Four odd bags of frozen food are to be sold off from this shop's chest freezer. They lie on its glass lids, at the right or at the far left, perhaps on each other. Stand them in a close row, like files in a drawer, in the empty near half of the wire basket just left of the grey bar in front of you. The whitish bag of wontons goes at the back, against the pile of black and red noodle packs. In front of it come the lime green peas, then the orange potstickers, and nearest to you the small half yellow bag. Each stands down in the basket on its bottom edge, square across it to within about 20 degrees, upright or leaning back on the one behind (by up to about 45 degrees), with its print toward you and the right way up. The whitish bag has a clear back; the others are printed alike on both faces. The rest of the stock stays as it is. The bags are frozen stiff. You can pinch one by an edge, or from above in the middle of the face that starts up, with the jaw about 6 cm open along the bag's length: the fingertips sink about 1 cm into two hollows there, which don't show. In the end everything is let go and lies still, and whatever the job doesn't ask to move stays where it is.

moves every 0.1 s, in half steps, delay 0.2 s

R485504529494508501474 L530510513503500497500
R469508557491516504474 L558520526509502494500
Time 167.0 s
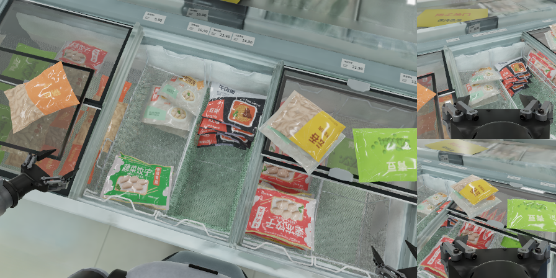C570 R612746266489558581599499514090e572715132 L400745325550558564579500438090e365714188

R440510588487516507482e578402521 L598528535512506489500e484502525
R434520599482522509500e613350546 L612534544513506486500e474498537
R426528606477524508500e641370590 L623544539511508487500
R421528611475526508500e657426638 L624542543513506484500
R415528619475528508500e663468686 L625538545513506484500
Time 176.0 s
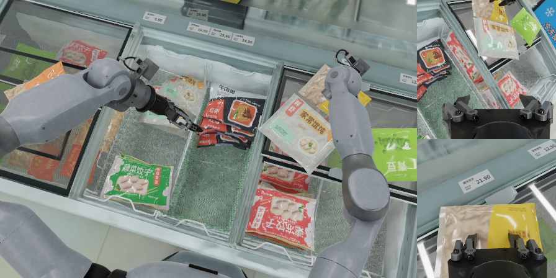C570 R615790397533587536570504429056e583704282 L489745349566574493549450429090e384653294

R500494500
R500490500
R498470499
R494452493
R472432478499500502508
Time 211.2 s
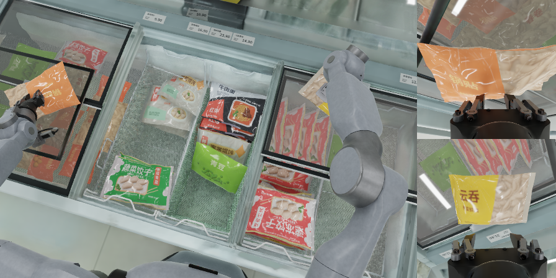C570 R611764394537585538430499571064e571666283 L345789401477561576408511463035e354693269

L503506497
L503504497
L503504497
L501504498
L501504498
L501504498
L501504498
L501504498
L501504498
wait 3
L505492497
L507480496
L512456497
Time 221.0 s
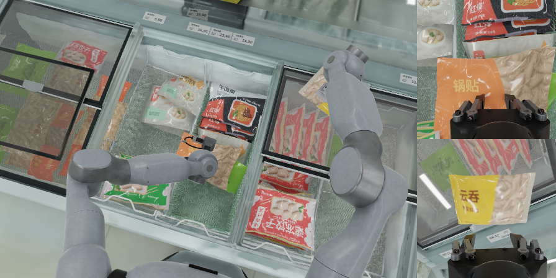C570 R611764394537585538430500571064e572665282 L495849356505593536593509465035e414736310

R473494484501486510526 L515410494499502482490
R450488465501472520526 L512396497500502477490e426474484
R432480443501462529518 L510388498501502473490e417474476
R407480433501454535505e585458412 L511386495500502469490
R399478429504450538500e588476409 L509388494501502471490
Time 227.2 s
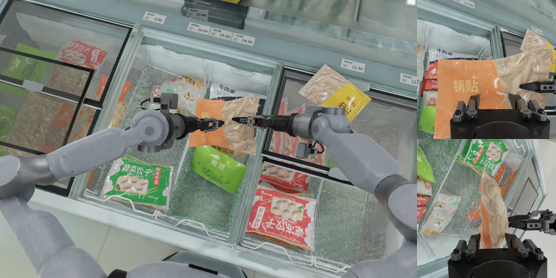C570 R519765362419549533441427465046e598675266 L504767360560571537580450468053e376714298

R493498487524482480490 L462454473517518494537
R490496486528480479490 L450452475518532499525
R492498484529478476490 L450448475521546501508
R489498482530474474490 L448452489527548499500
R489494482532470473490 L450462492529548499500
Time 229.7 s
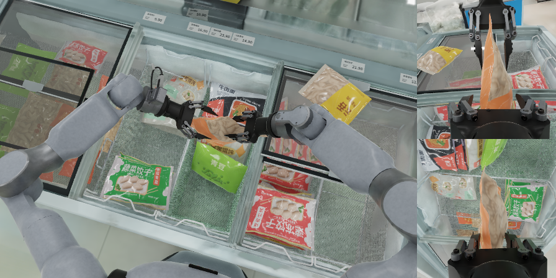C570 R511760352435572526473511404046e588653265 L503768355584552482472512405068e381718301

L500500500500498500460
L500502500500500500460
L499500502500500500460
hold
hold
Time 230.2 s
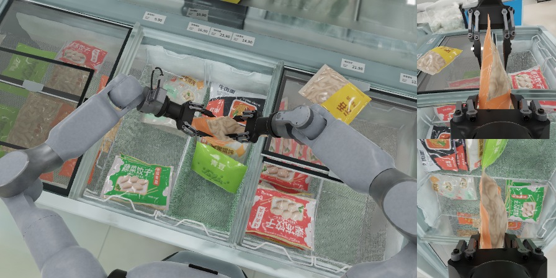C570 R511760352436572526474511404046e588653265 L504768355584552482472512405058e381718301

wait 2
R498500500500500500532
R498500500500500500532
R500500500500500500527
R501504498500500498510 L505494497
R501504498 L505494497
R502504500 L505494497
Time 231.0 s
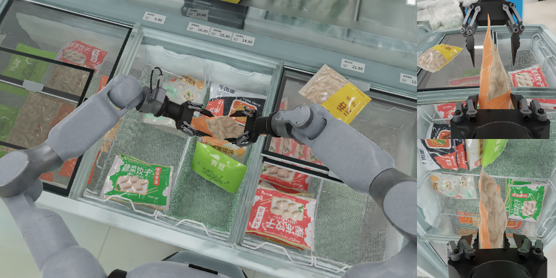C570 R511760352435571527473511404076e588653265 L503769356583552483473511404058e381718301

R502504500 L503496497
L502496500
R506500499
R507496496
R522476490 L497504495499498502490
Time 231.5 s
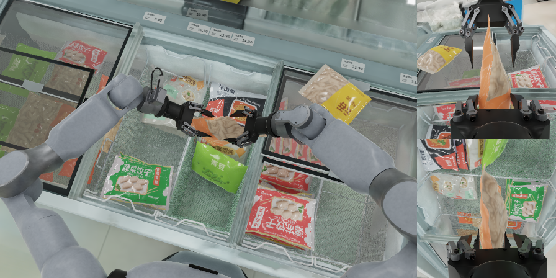C570 R511760352436572526474512404077e588652264 L503768355584552482472512405058e381718300

R537460484 L493510489500496506490
R556444484 L478532471499492521490
R565440479 L465556451496490532490
R576454489 L459566430496488540490
R580470498 L456570425499486546490
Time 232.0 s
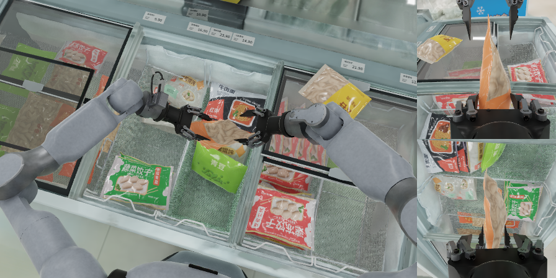C570 R520751348436572526474511404077e592649257 L500773352579560486477508403058e378717298

R574486506 L455570419499486544490
R563492511 L455570421499484544490e488502485
R534498506 L460560432499486537490
R514500505 L472548439501490529490
L474526471503496520490
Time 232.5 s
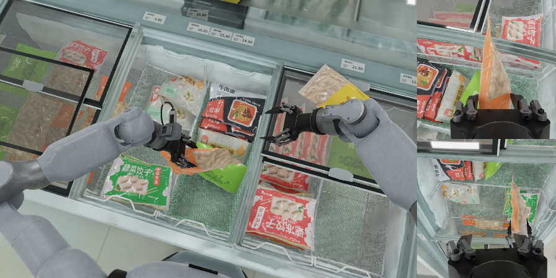C570 R536746348436572526474511404077e597649250 L488791335551586495492499400058e373712295

L477516491501498512490e508454515
L488506501
L496504501
L496504501
L496504501
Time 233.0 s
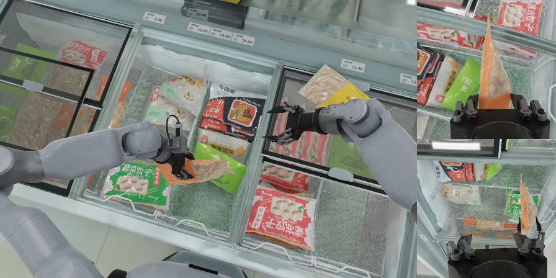C570 R537746348436572526473511404077e598649249 L486795329542590497496499400058e375699299

L496502501
L497502503
hold
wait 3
R524512513509494485488 L507528502500504502490
R548522527517486469488 L514556507500506506490
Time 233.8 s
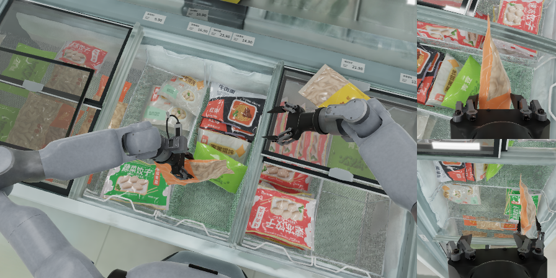C570 R537746348436572526474511404077e597649250 L485795330542591497496499400058e376699300

R572530541524482455491 L518590508496508509490
R588534552527478446500 L521606511495510512490
R594538552524474442500 L520614513495510512490
R594538552522474441500 L520612513495510512490
R596538552516472440500 L516608513495512514490e589530541
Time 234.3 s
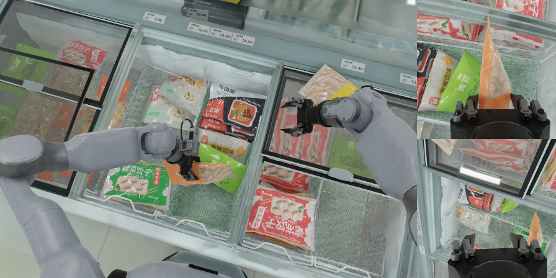C570 R554754357460586533499535406065e591645255 L491813332536593493488497401058e388704309

R593540549511472439500 L516602513495516514490e594528538
R594540552507472438500 L509594512495518512490
R595542550503470437500 L506592515497520511490
R594540552499470438500 L502590510499518511490
R595540550495472439500e448544563 L504588507500514508490
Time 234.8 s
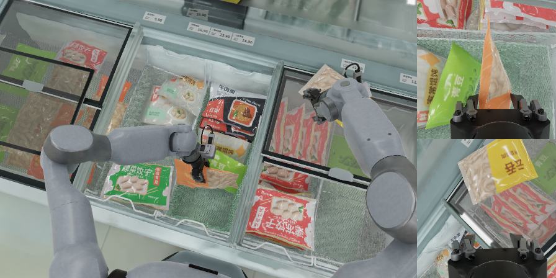C570 R579764371502592538545533417065e576644267 L496838335525596485473491404058e410713318

R580532546495478450500e454546553 L499584504500514506490
R565528535495484458500 L497584503499514504490
R536512522498490476500 L497574503501510504490
R510504506500498494500 L494568501501506504490e534554481
R507496502 L496556499e524548480
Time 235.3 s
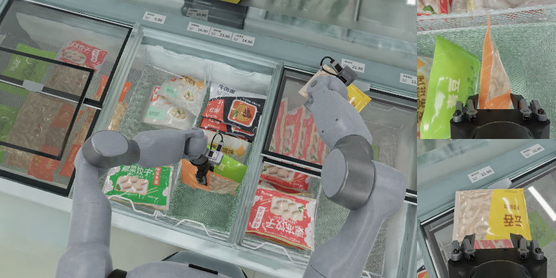C570 R598772382535585539571503429065e563653280 L498859336518597482460490409058e427724318

L496546499
L494540500
L494538500
Re488498503 L492534500
Re488498503 L492528500
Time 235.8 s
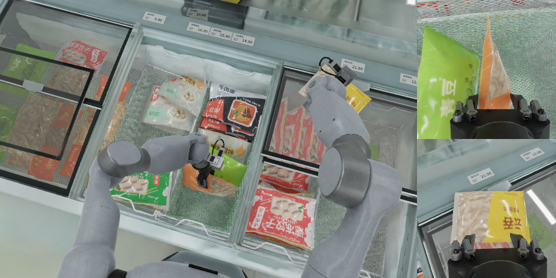C570 R599772382536585539571502430065e563654281 L499871336517597481458490410058e433734315

L492518500
L490510501
L490506501
L490504501
L490504501
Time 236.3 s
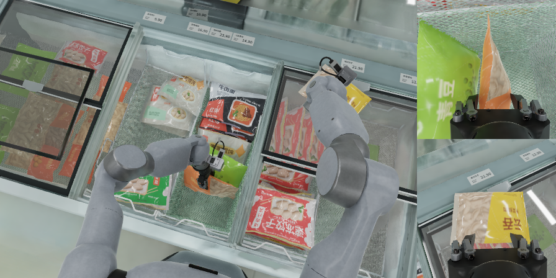C570 R599772382536584539571502430065e561654281 L499875336517597481458490410058e436737313

L490504501
L492504500
L492504500
L492504500
L492504500
L492504500
L494504500
L494502500
L494502500
L494502501
L494502501
L496502501
L496500501
hold
R515512517 L498500500500502502515
R531522533 L498500500500502502515
R553534553 L503498505500500500512
R566538564 L524494504
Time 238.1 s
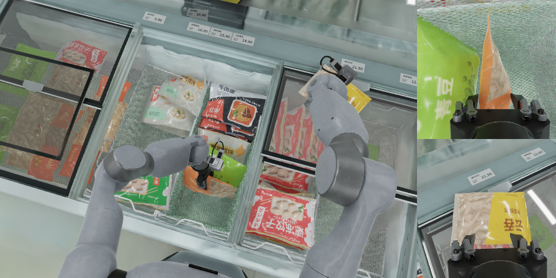C570 R601774384536585539571502430065e562657283 L497876336515597482458489410064e436737313

R560542557 L532492519
R552540549e495604528 L538490529
R533536531e487578522 L537478540
R519532518 L532468545
R506524509 L527454549e511492503
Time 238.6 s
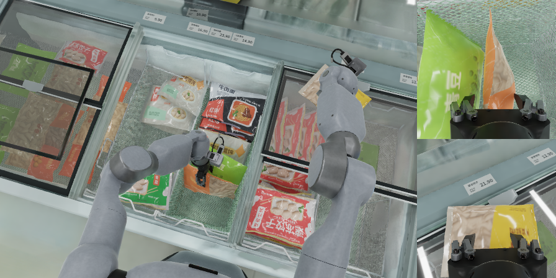C570 R612785396535585539571503429065e564678290 L497875341514597481458488410072e439737313

R503520503 L525442551e502484508
R500508502498500500460 L522426544
R502502500498500500460 L515416533
R503498503501502498460 L512400514
R499500502502500500466 L512386499
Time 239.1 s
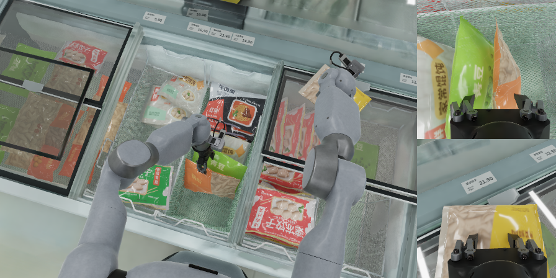C570 R614790398536585538571502430045e563686291 L498863352514597482459489409072e438733315

R499500502500500500466 L510372491499504494500
R500500502500500500466e490502502 L514364488499504494500e429438512
L514358488501504496500e431442505
L517356487500504494500
L515356488500506494500
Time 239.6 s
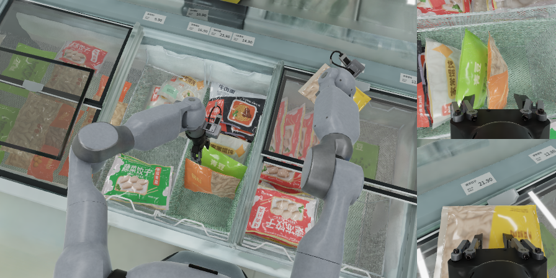C570 R614790398537585538571502429036e562686292 L493835353513597481460488409072e422715320

L510358489501504496500
L510378489
L512398491501504496500e472462495
L512442491e484484496
L516476498
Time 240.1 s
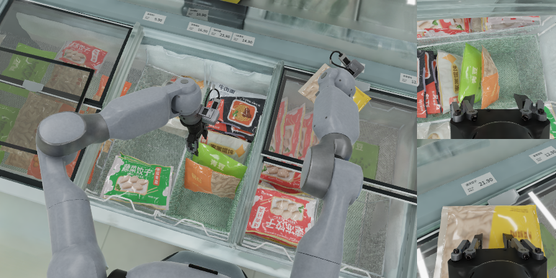C570 R614790398537585539571502429036e562686292 L492803351514597481459488409072e410700320

L515492494
L513494495
L513494495
L514494497
L512494497
L508494498
L506496499
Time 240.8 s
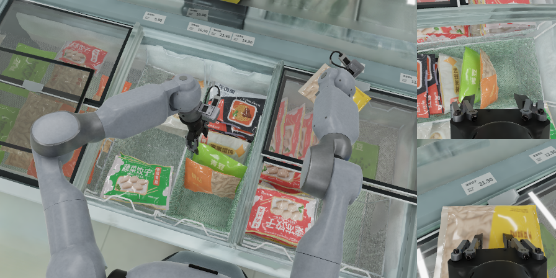C570 R614790398537585539571502429036e562686292 L492799351515597481458489410072e408699320

L504498499
hold
hold
hold
R495482497 L500472498496480493517
R493466496 L497444497495460487517
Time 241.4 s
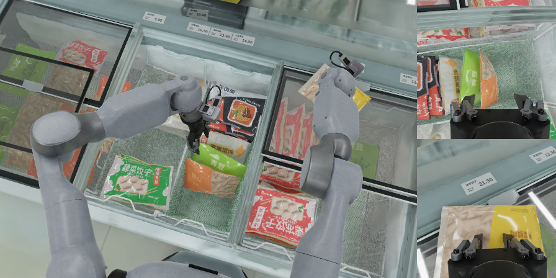C570 R614790398537585539571502429036e561685292 L493798351515597481458489410072e407698319

R474444488503506505490 L491416498489442482512
R460428479506512509490 L496400491486432477500
R426438459514522521490 L493394496481430476500
R401456443518530530490 L476392494476424479500e453324444
R386474426516534537490e542398440 L467384500467416477500e447346429
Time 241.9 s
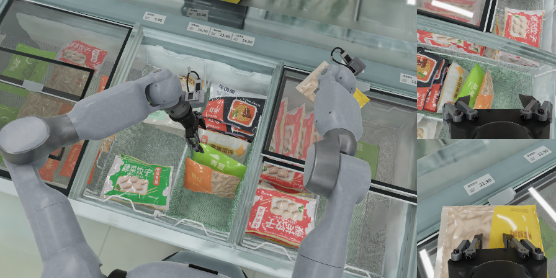C570 R607780394534585539565508425036e561671288 L496780349538591482495483402088e394690313

R383478422516538539490e563418432 L467378498463414474500e442372418
R374476425515540544490 L469392500465426478500e447408423
R366474429515536544490 L475410498468440481500e454436431
R373480429513536542490 L483460496485472491500
R378488426511538543490e567486446 L489498497
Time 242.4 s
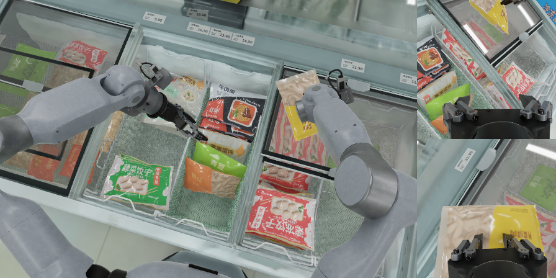C570 R580773376520588544526538411036e570650275 L493754348564576491544454423088e384662300

R375500429509536543490e574510456 L495506497e520466497
R370508428507536546490 L496502501e529456499
R370516428505536544490 L492504500
R372518425503536545490 L494506500
R372516425501536545490e525530500 Le531462500
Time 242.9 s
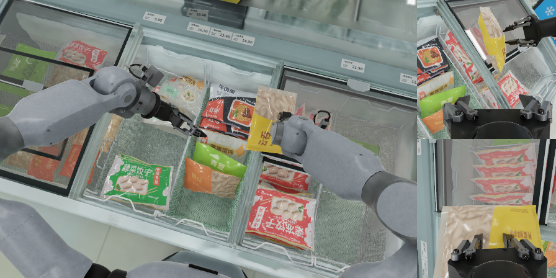C570 R551774358503588548475547415036e585649264 L492751347567574493549450428088e385654296

R372516425499534546490e512526507 Le543448497
R394512440501528537490 L493500504
R411510448500524531490 L497500503
R448500474500512516490 Le530468496
R475492492501500506490 Le530468496
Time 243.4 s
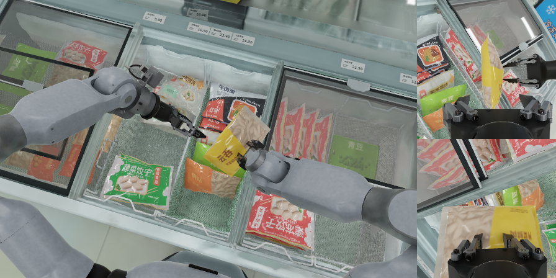C570 R523779341487586550433530432036e592658264 L491751347566575493549450428088e388650296

R493488506 L497500503
R493490506
R493490506
R493490506
R495492503
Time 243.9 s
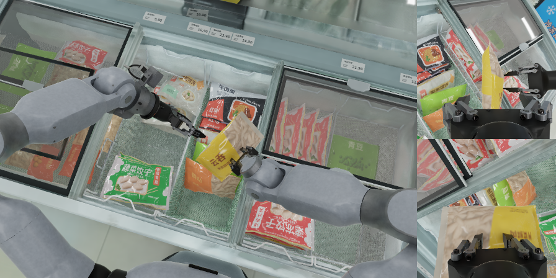C570 R519780338485585550430526434036e593660265 L491751347566575493549450429088e391647295

R497494503
R499496502
hold
hold
hold
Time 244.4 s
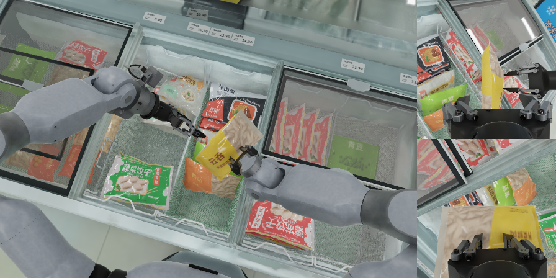C570 R518779338484585550430527434036e593660265 L491751347566575493549450429088e392646296

L514516498
L531532498
L544552493498504500500e554506540
L552558493e561512544
L548562492
L546560493
L545554491
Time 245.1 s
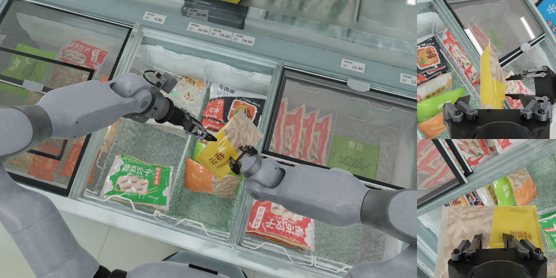C570 R518779338484585551430527434036e593660265 L500761347566574493548450428088e401648303

L543550489
L537542491
L531536492
L517520496500500498460
L507506496498502499460
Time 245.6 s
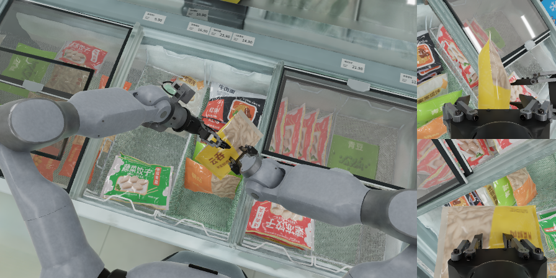C570 R518779338484585551430527434036e593660265 L511773346566575492548450428088e410654310

L502500500498500500460
L500502502500500502460
L500504502500500500460
L498504500500500500460
L498502500
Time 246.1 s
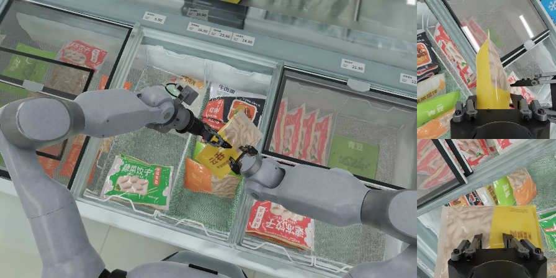C570 R518779339484585551430527434036e593660265 L512774345567574491547449428059e412655312

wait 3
R498500500500500500522
R498500500500500500522
R500502498500500500518
R505508495498500499505 L506492499
R505508495 L506492500
R505506497 L506494500
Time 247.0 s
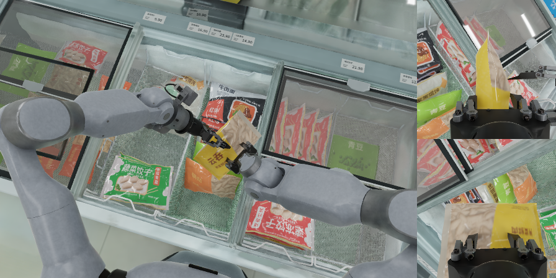C570 R517778339484584551430527434056e593660265 L511776345566575491548449428057e412656312

R504504499 L504496501
R503502497 L504496499
R503500497
R511490485 L494504491505504503490
R517482477 L483514482509508504490
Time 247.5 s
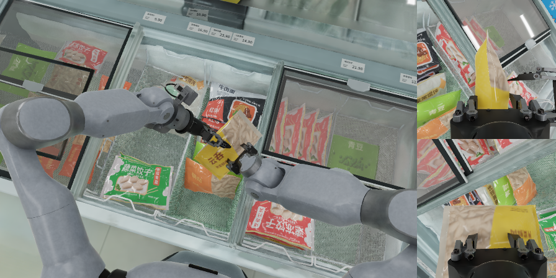C570 R518779339484585551430527433056e593660264 L512775345566574491548449428055e412656312

R532470465 L459536459519516510490
R546462455 L435552440527522516490
R568450450 L426560420528526520490
R580444451 L425562416528528520490e467498486
R591440458 L422564413526532522490e466506490
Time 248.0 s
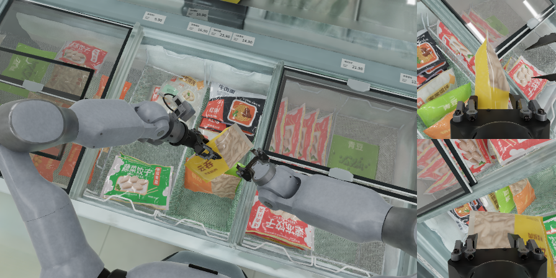C570 R527772331484585550430526433056e600656252 L503782338559581497540467415054e409653310

R594440464e533474364 L424562412526532520490
R582448475e515474387 L439570423521530519490
R572454482 L448580435515528519490
R539476490 L478600460504524517490e545560546
R511490501e485474489 L499614480498520515490e551588555
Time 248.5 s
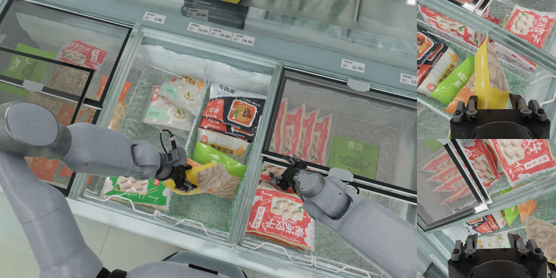C570 R549758321484585550431526433056e610651223 L486799320544590504517496402054e409654310

Re477464506 L519618503497520511490
R504498499 L521620509495518512490
L519616512495522512490
L518612514495526512490e556600525
Re481474507 L517604516495528512490e545600515
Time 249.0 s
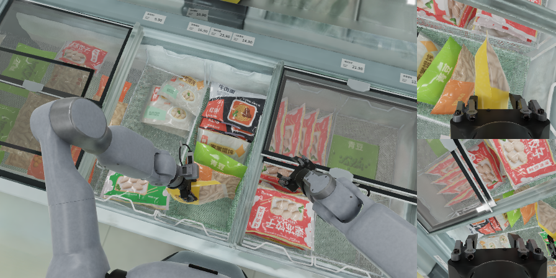C570 R552756320484585550430527433056e608647218 L488827317533594494498495400054e425674321

Re479470507 L515600517497526511490
R504502499 L512594515498524509490
L509592510500522506490e528592497
L500590508501520506490e511594493
L503588503501518504490
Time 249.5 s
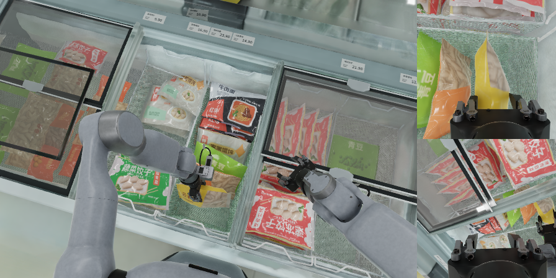C570 R552756320484585550431527433056e606644218 L492851319521596484474489404054e439696324

Re483478504 L505582503502516501490
Re484480504 L503576503502514501490e510580481
L490566502501510504490e493572481
L498554500
L500544500
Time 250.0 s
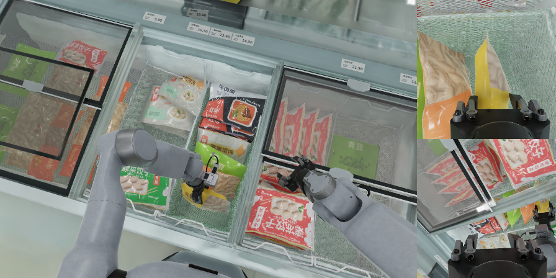C570 R552756320484585550430527433056e605642219 L493871320516597482460489409054e443716321

L500540498
L499534496e488544485
L498530499e481542484
L499518496
Re492490502 L497512497
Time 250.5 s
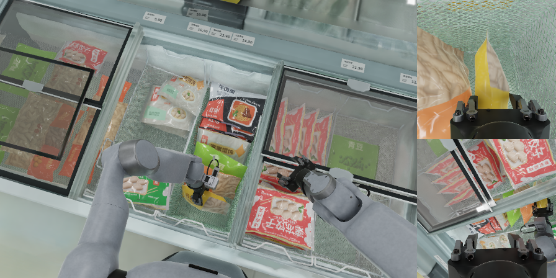C570 R552756320484585550430527433056e604642219 L493880321516597481459489409054e443727317

Re492490502 L497510497
L497510497
L497510497
L497510497
L497510497
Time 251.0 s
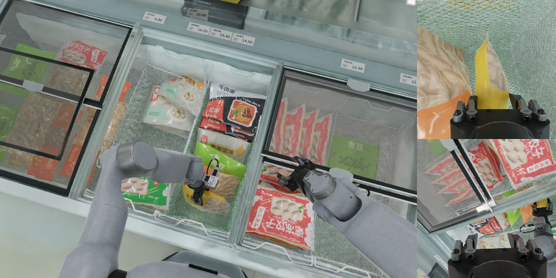C570 R552756320484585550430527433056e604641219 L493881321516597481460489409054e442729317

L497510497
L497510497
L497510497
L497510497
L497510497
L495510497
L495508497502500501515
L497506497502500501515
L498504500500502502512
L500500502
L504488517e484502500
L505478530e478498503
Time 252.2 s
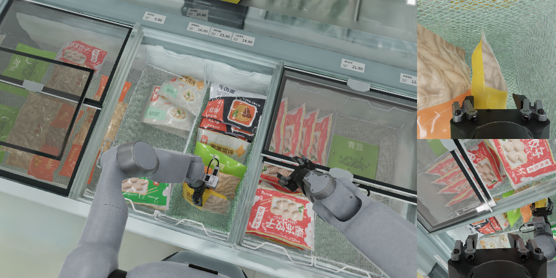C570 R552756320484585550430527433056e603641220 L494881322515597481460489409067e442729317

L502458532
L495444528
L488422526
L485410512e439436520
L487394514e432430515
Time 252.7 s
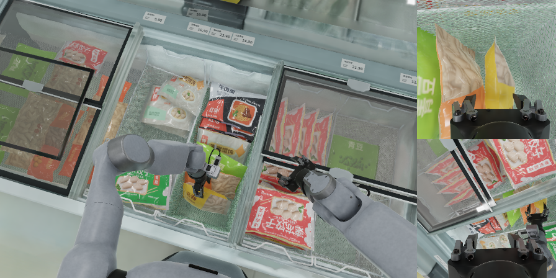C570 R552756320484585550430527433056e603641220 L494870329515597481460489409068e437722319

L498384517
L504376532
L502374541
L501374545e456430499
L501374545e455440495
